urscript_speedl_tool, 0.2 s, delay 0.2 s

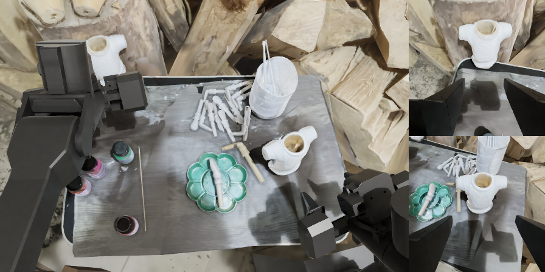R 209 525 88, -28 71 65, 92 0 40, 76. L -194 531 268, -15 74 65, 98 2 21, 46. Camera 671, 1 95 32, 100 -1 0

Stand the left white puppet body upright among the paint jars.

speedl(in_tool([0.000, 0.000, 0.000, 0.00, 0.00, 0.00]), a=5) # right
rq_move(29) # right
speedl(in_tool([-0.018, 0.000, 0.053, 0.00, 0.01, 0.02]), a=5) # left
rq_move(114) # left
